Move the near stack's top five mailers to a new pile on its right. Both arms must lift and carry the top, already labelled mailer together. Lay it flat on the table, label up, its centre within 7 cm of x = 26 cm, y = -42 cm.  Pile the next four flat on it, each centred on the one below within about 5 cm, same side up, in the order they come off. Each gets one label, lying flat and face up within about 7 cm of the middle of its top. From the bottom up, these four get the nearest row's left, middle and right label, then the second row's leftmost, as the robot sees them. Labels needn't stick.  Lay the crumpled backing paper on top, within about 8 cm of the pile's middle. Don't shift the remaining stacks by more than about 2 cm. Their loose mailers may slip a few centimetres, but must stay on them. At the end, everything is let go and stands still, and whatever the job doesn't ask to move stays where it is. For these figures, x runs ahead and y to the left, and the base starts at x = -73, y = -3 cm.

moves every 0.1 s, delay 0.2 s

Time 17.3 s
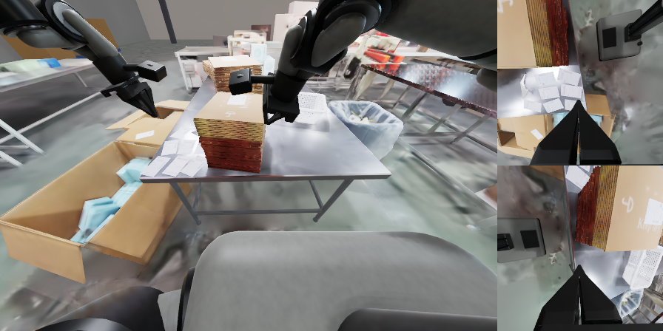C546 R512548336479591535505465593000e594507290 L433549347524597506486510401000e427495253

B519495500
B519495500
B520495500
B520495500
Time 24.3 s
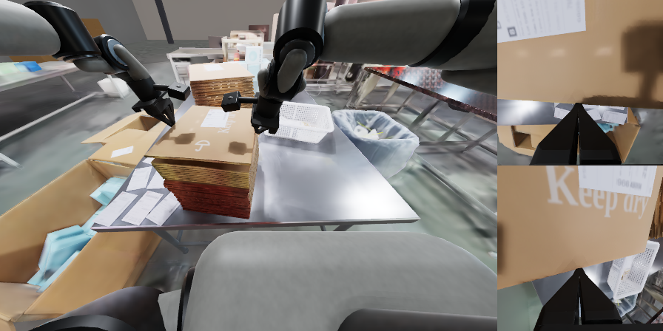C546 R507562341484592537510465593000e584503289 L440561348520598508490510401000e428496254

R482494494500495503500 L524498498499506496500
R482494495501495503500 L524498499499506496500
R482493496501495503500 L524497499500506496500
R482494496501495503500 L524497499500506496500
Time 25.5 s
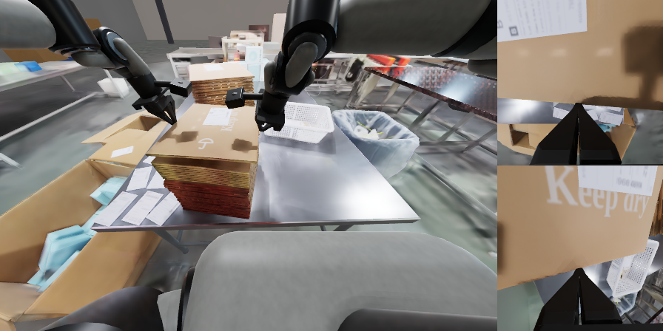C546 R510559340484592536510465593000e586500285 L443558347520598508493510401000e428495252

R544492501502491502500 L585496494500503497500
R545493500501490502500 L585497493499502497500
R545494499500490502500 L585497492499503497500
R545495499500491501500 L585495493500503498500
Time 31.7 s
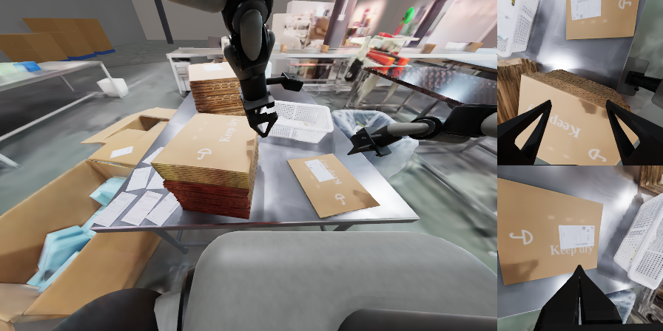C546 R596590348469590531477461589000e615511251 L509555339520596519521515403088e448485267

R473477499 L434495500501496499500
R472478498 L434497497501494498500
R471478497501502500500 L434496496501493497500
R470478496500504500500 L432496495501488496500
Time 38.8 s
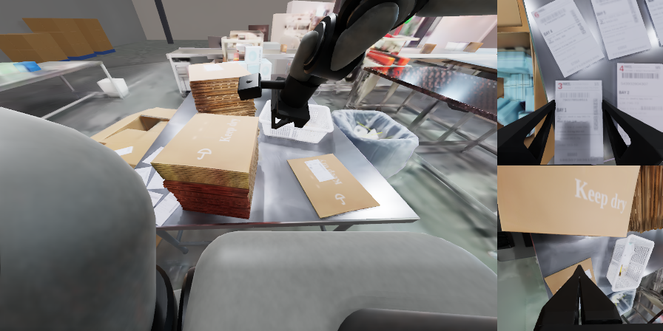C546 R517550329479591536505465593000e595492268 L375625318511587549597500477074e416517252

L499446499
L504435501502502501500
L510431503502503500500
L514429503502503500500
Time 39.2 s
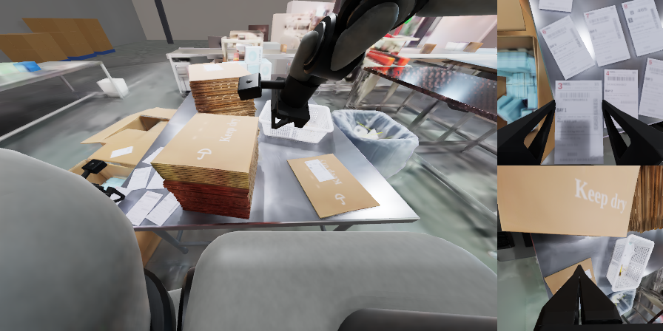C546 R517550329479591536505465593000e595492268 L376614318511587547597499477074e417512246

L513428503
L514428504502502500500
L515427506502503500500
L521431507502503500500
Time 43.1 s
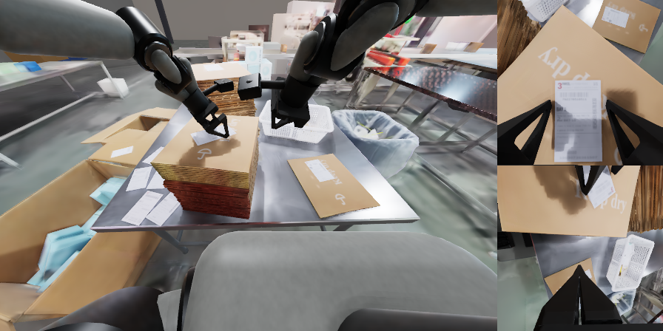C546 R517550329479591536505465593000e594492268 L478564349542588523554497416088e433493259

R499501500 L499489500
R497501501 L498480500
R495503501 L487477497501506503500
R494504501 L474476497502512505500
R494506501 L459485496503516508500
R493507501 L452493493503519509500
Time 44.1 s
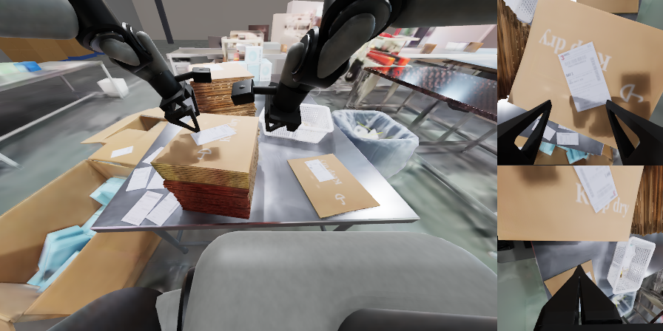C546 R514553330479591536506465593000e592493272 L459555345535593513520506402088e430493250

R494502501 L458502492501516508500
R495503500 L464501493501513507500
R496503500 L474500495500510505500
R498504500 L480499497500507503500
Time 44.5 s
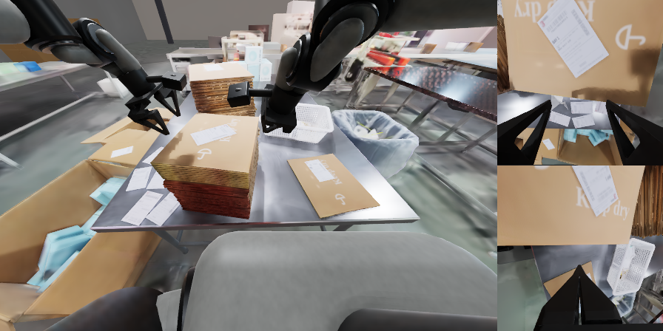C546 R512554330479591536505464593000e590492273 L444555342528596509495510401088e428495247

R499503501 L490499499501503502500
R500502500 L495499499
L497499500
L497499500
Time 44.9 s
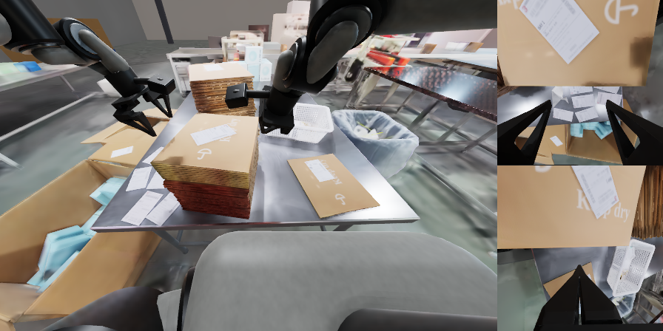C546 R510554330479591536505464593000e590492274 L437555341525597506484510402088e427495247

L497499500
L498499500
hold
hold
hold
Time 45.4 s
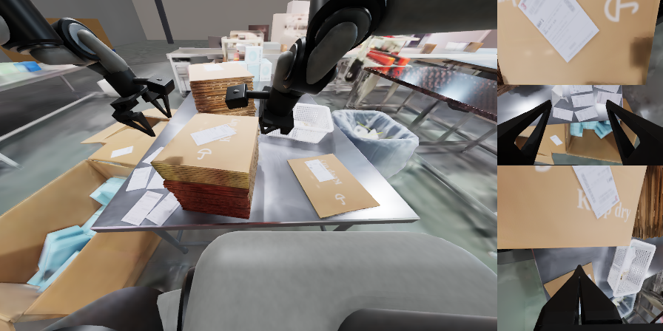C546 R510555330479591536505464593000e590493274 L436556341524597506484510402088e427496247

R500506508 L500506508499500500460
R500513515500501500500 L502513515499500500460
R500517519 L503517520500500500460
R498516519 L506518520500500500460
R498514516 L505514517500500500462
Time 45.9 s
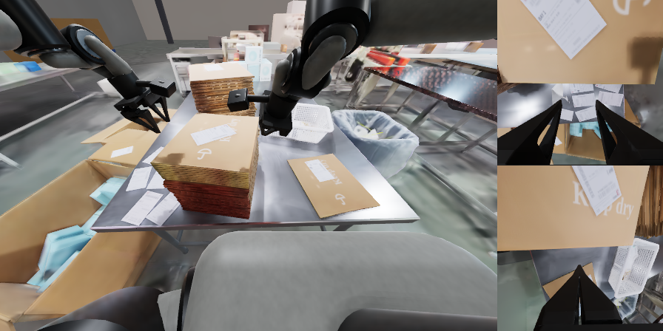C546 R511559333480591535507465594000e589495277 L436559344524597506485510402046e427496250

R497515512 L505514513500500500477
R497512507 L503512508
R497510504 L502511504
R497508501 L501510502
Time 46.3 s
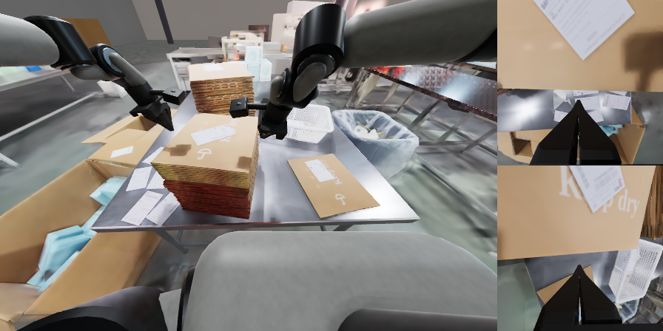C546 R511565339480591535507466594000e588498281 L437565349524597506485510402000e427498257

R497509501 L502511501
R495505501 L504509499
R492501501 L507505499
R490497502 L511501499
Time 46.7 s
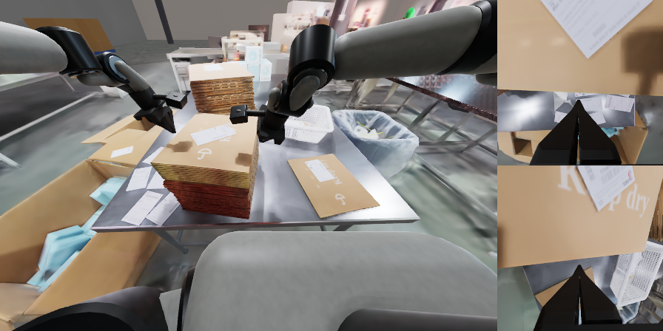C546 R511569339480591535507465593000e588500283 L437567350524597507486511402000e427498258

R490498502 L511500499
R490497502 L511499499
R490497502 L511498501
R490493501 L511495499
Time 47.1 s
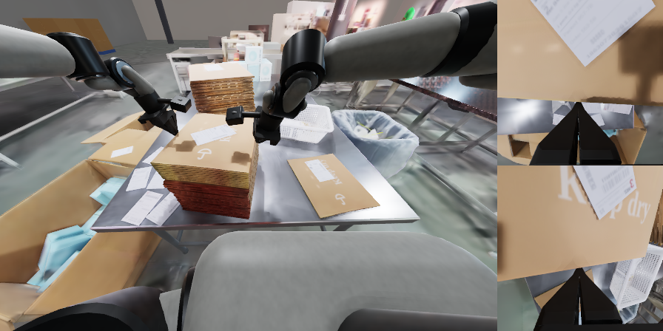C546 R508570340480591536506465593000e585501286 L439570349523597506486510401000e427498258

R488489500 L514491498
R485481498e493497504 L517484496
R482475496e492494502 L519479495500503498500
R480473493501497502500 L520477493500504497500
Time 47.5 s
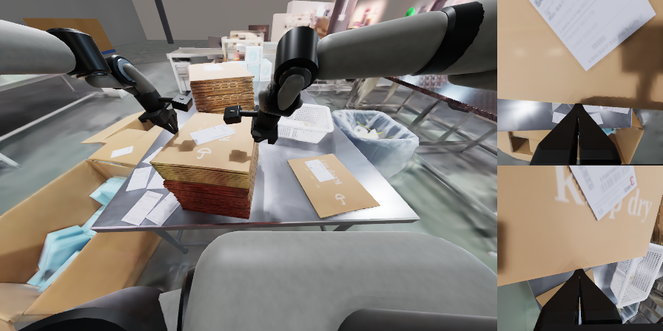C546 R507570341482592535508466594000e584501287 L440569349521597507488510401000e428498257

R480475489500496502500 L523478491499504497500
R480481491501496503500 L523485494499504497500
R481488493501495503500 L524492497500505496500
R482492494501495503500 L525498498499506496500
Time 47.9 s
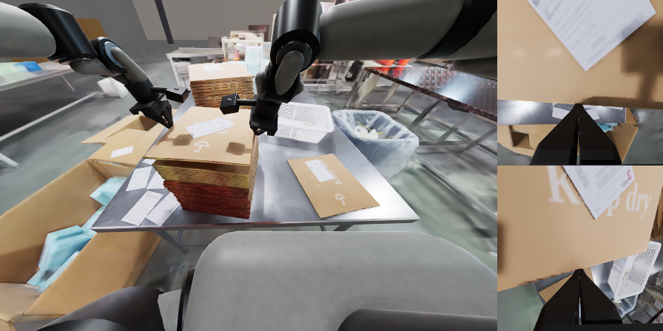C546 R506562340484592536510465593000e582499286 L439561347520598508491510401000e428496253

R482492495501495503500 L525498498499506496500
R482492496501495503500 L525498499499506496500
R482492495501495503500 L525498499499506496500
R482492495502495503500 L525498499499506496500
R482492495502495503500 L525497499499506496500
R482492495501495503500 L525497499500506496500
R494492496501494503500 L536497499500505496500
R505492497501493503500 L547498498500504496500
R524491500502492503500 L566496498500503496500
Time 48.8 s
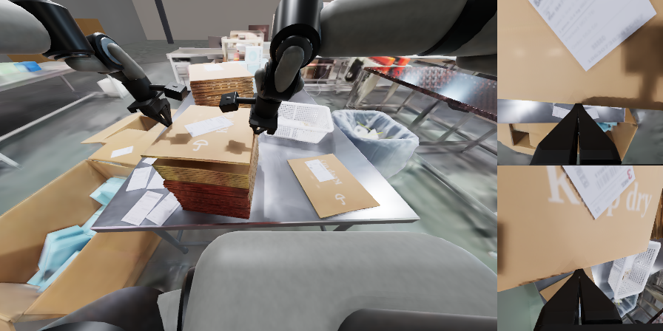C546 R507562340484592536510465593000e583498285 L439561346520598508492510401000e428495252

R536490501502491503500 L577494498500503497500
R546490502502491502500 L587494497500503497500
R548490501502490502500 L589495495500503497500
R548491500502490502500 L588497493500502497500
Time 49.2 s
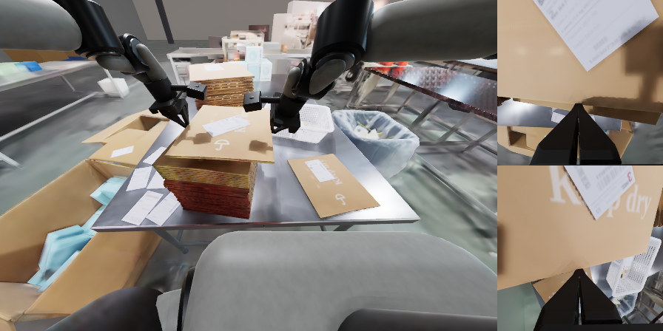C546 R523562342481592535506465593000e594497274 L455560346520597510497511401000e431493253

R547491500502490502500 L588496493500502497500
R547492500501490501500 L588494493500502498500
R548494501500490501500 L589494492500503498500
R548498501500490501500e515509474 L589496490500503498500
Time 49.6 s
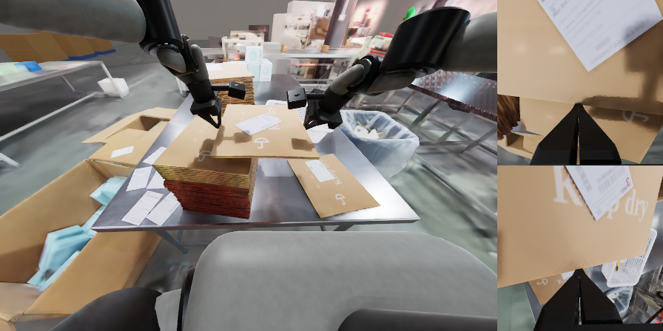C546 R544560345478591536501463593000e605498257 L477561347520597512503511401000e437489259

R547501500500490501500e512509480 L588499489500502497500
R545510500499490501500 L587507488500502497500
R543516500499490501500 L585513488500501497500
R535524500499490501500 L578524488499501497500
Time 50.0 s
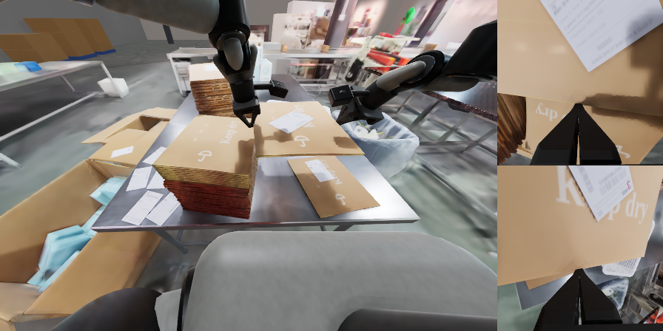C546 R573560348476590537493461592000e610501245 L506560347518597516510514402000e450487271

R531530499499490501500 L574530488499502497500
R523539499499491502500 L566538488499503497500
R518543500500492502500 L562542487499503496500
R511548500500492502500 L555547486498503496500
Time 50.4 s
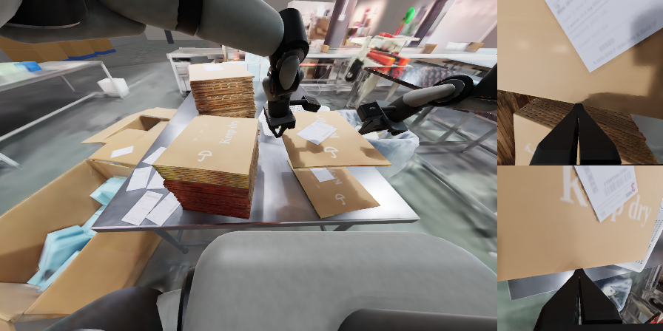C546 R593569349475591534488462592000e612504244 L525569346517597518515515402000e462490283

R505552500500492502500 L549551486498502496500
R500555501500492503500 L544554486498502497500
R500556500500492503500 L545553486498502496500
R500554501499492503500 L545550486499501495500
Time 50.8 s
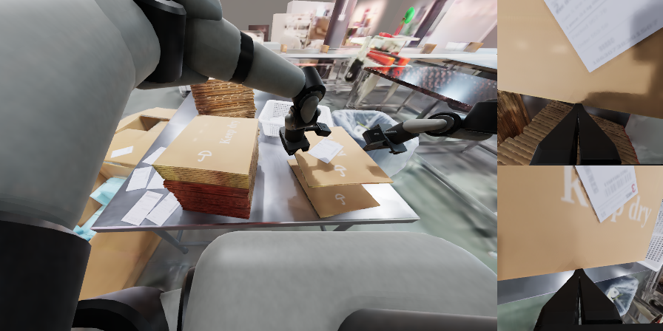C546 R609590349474590534484461591000e615510251 L541591345515597519516516403000e474504296

R500552502500492503500 L545549486499501495500
R496544503500493503500e504530521 L541541487498501495500
R493539501500494503500e503528517 L538534487498502495500
R488529500500494504500 L533522490499502495500
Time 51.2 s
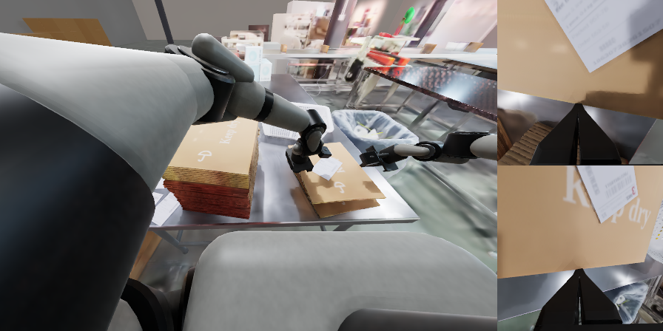C546 R618611348474591533481461590000e616520259 L550612343514597519518516403000e483518302

R486523499499494504500 L530514491500502495500
R486511504500494504500 L519504491500502495500
R489502508501494504500 L510497492501502495500
R494499507501495503500 L501495491500502496500
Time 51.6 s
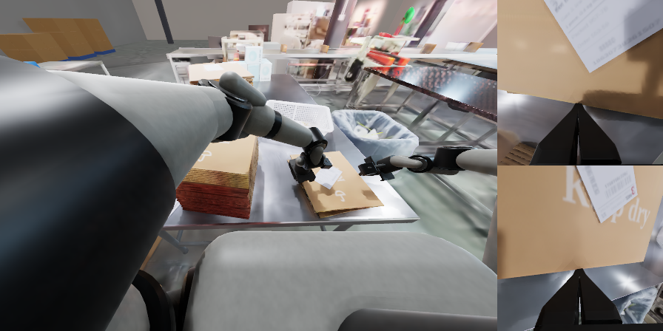C546 R622621347474591532480462590000e617527264 L555623341514597517519515403000e488527304

R501500505500496502500 L494496493500501497500
R506500503 L490495496
R511498502 L489495498
R510492494 L490490496
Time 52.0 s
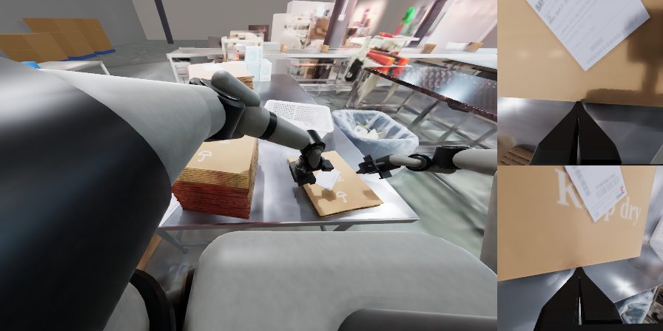C546 R622621351468589533478459589000e616530266 L555622338519597517517514402000e485526304

R508486489 L494485490
R506478483 L501478484
R507470482 L503474483e500475493
R504478489 L504481491e502480494
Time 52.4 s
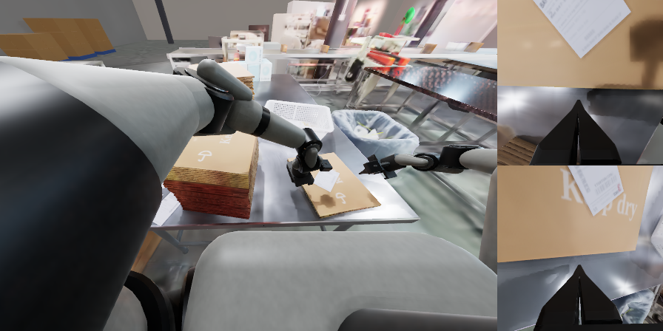C546 R625619348468589532478460589000e617530266 L551619335519597517517514402000e481522303

R503489496 L502491500
R499497498
R497498499
R497498499
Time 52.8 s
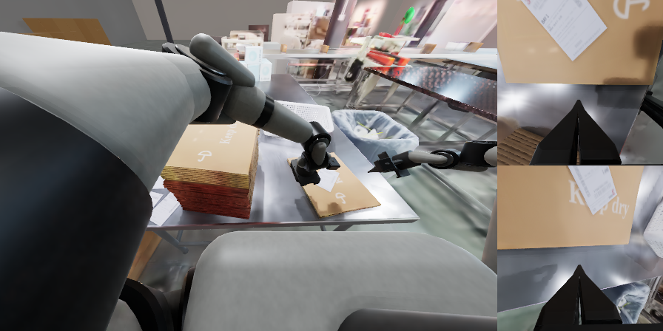C546 R628613345469589533478459589000e617525262 L553612331519597517516514402000e481517302

R497498499
R497498500
R498499500
hold
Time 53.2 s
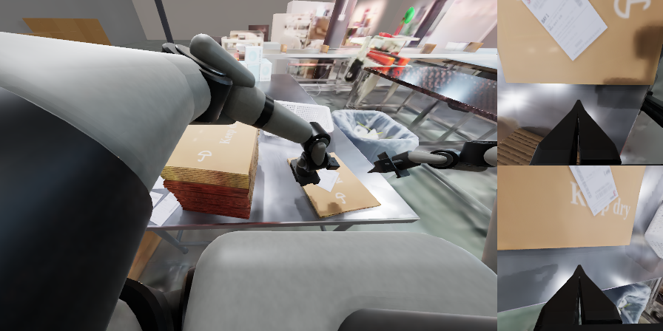C546 R627613345469590532477460589000e617525262 L553613331519597517517514402000e481517302

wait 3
R496496500 L496489502500500500540
R492493501 L491479505500500500540
R488487503 L483462510500500500540
R490483503 L481449513500500500540
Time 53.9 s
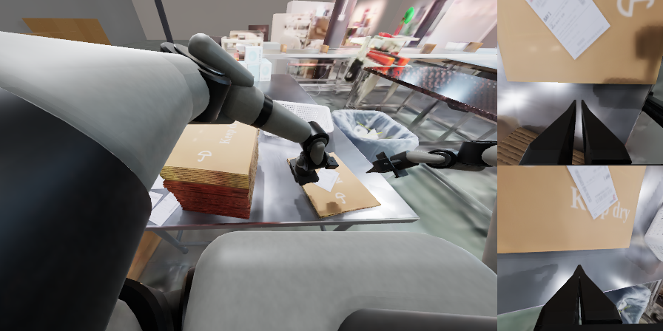C546 R625613345468589531476460589000e617524261 L551612332519597518517514403018e480515301

R485479503 L475439518501500500540e479455476
R481477503 L472435519501500500532e479455471
R477474504 L471431519502500500515
R476472505 L472431519502500501505
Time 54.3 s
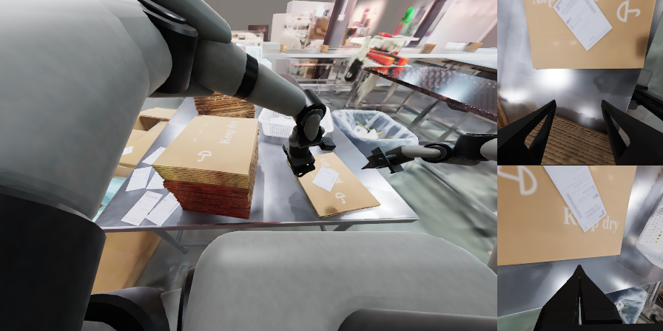C546 R618607346468589531476461589000e617520258 L543593337520597516518512402079e473503295

R474472504 L465437517
R473472503 L461440517
R473473502 L448452515501498500500
R473473502 L442462513501497499500
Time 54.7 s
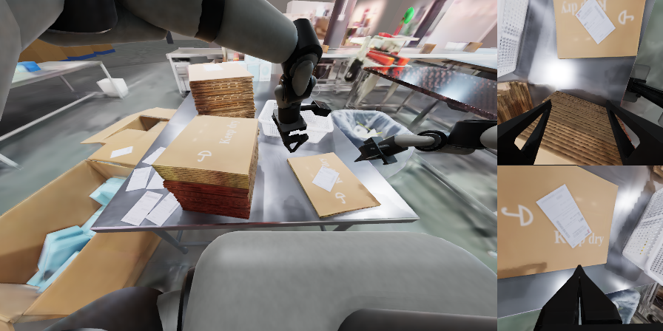C546 R606598347468589531476461589000e616515254 L531569344520597517517513402088e464490283

R472474501 L435478510500496499500
R472475500 L430491507500496499500
R470475499 L430496504500496499500
R470476498 L430496503500496499500
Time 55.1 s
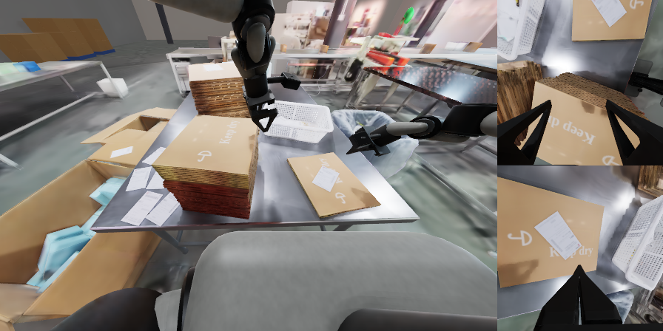C546 R593588348468589531476461589000e615510250 L507557350520596518521514403088e453486271

R470477498500502500500 L431495500500496499500
R470478497500504500500 L431497496500496499500
R468479496500505499500 L431498489500490498500
R466479495500504500500 L431496484500484497500
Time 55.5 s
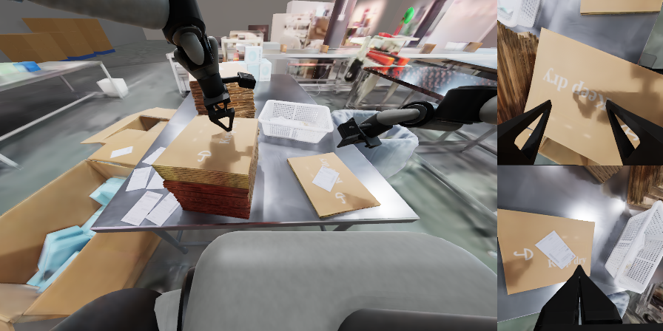C546 R580579347468589532478461589000e614507248 L480558350520596519526513404088e441487261

R466480494500505500500 L434496477500480496500
R465481494499505500500 L436497472500479496500
R463482492499504500500 L438498468500479495500
R464482493500504500500 L440498467501479495500
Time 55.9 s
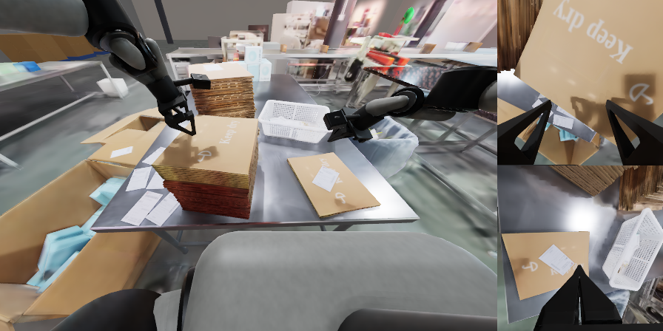C546 R569573345471590533484461591000e613505246 L455558345519596523543513411088e433490249

R464482492500505499500 L441500466501479495500
R464483492500505499500 L442502466500479495500
R462482493502504500500 L444511466500477495500
R462482492502504500500 L445519465501476495500
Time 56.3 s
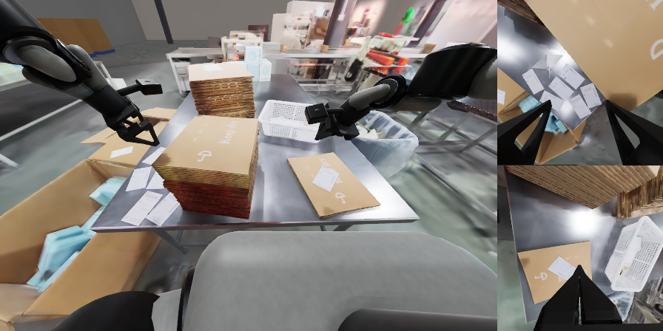C546 R553567340474591532491465593000e611502249 L428559331517594528570508429088e428495232

R463483491501504500500 L454535465500480496500
R463483492501504500500 L462545467500485497500
R465485493501504500500 L475554471500489497500
R466486492502503500500 L483561473500489496500
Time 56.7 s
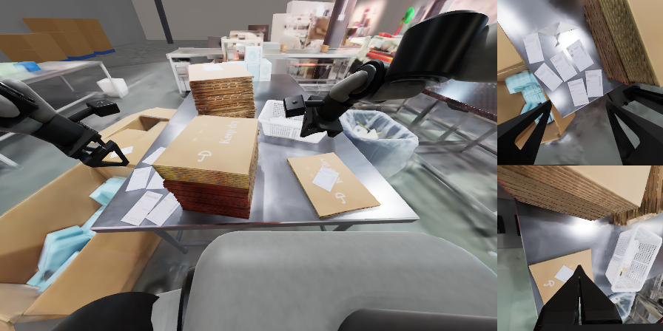C546 R539561336476591533497465594000e607500256 L407570318513593533587505452088e425502221

R470487493502503500500 L488563475499490496500
R473488494501503499500 L489563475499490497500
R478489496501503499500e482488513 L489559478499491498500
R480489497502503500500e483488510 L491556481499491498500
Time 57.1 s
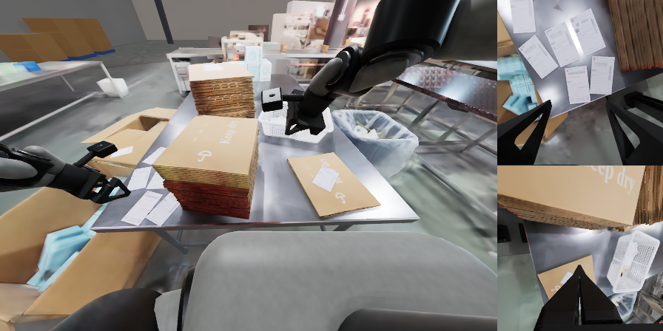C546 R528557333477591534501465594000e603498263 L400591309512593535593503463088e423506219

R486490501502503500500 L496547490499495498500
R487492500501502500500 L502540499
R491492502502503500500 L503528504e491507524
R493493502502503500500 L504520503e492507516
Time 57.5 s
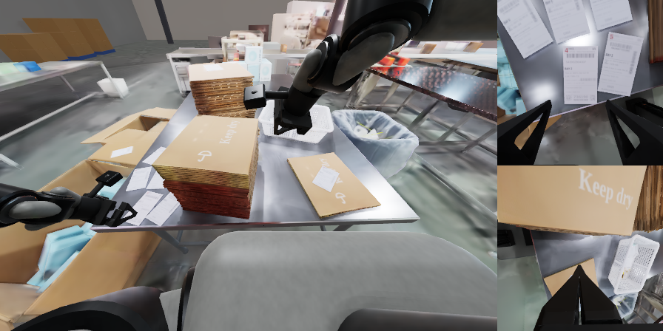C546 R518555329478592534504466594000e597495269 L396614302509592537597500475088e421507229

R497494504 L502511497
R500495505e496494497 L502508491
R502496505e497494496
R502497505 L501498502
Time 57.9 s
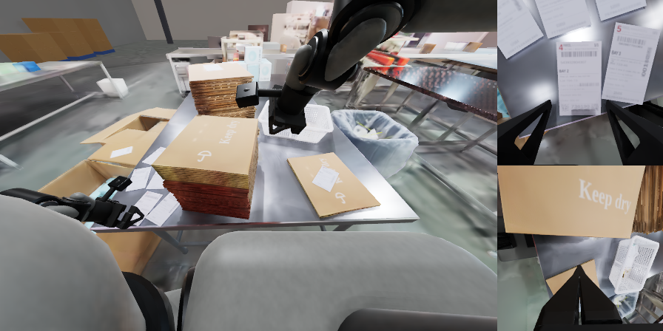C546 R516553328479592534505466594000e595494271 L396622303510593536596500474088e418509236

R502497505 L501497502
R502497505 L502497503
R501498504 L501498502
R501498502
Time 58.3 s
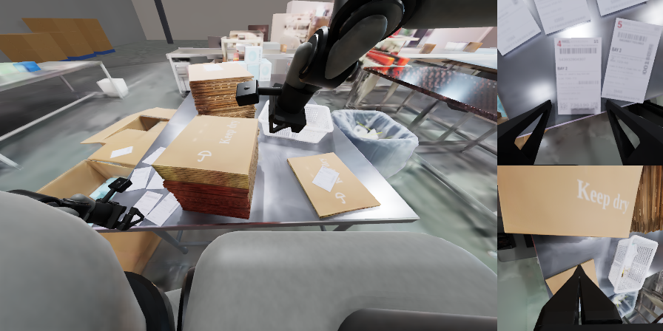C546 R516553328479591535506466594000e594493270 L396622302510593535596500474088e418509236

hold
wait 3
L500501501500499500500
L501503501500498500500
L500504501
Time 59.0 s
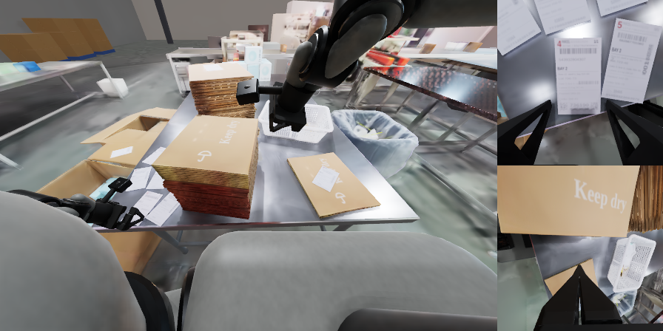C546 R516553329479591536506465593000e594493270 L397622302510593535596500474088e418509236

L501506500
L501506501
L499505500
L499504500
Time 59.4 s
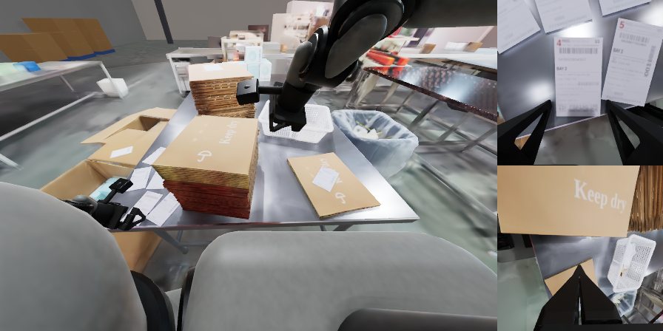C546 R516552329479591536506465593000e594493270 L397624302510593536597499476088e418509237

L499504500
L499503500
L499502500
L499502500
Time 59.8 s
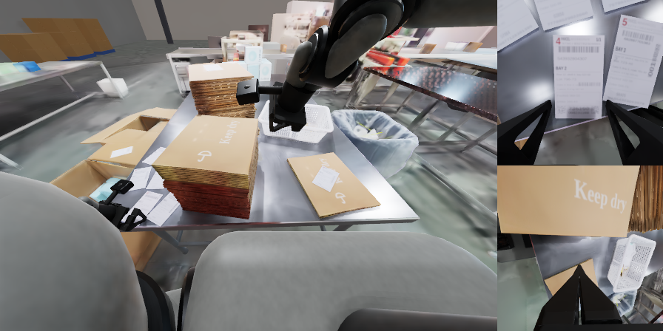C546 R516552329479591536506465593000e594493270 L397625302510593536597499476088e418510238

L499502499
L499502499
L499502499
L499502498
L499502499
L499502499499500501482
L499502499499500502482
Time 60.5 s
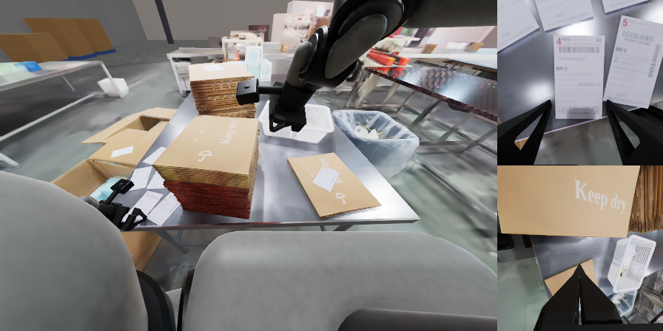C546 R516553329479591536506465593000e594493270 L397625303510593537597499476088e418510238

L501502498499500501490
L501500497
L501499498
L502500498
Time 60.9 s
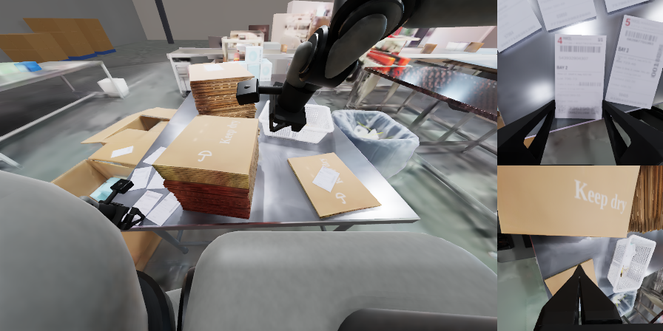C546 R516553329479591536506465593000e594493270 L396625303508593537597501476075e418510238

L501500499499501500506
L500500498
L500500498
hold
L500487499
L499475498
